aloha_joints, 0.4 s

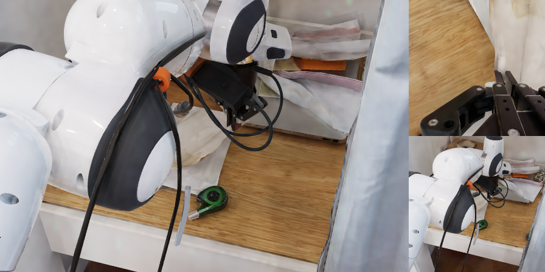R joints 3 57 7 -65 -7 122 21, 758 101 78, 0 0 -100, 17 99 0, 8. Camera 52 -303 860, 59 39 -71, 55 -84 -1
[0.049, 0.999, 0.124, -1.132, -0.121, 2.130, 0.360, 0.10]

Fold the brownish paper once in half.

[0.143, 1.116, 0.126, -0.883, -0.125, 1.998, 0.431, 0.00]
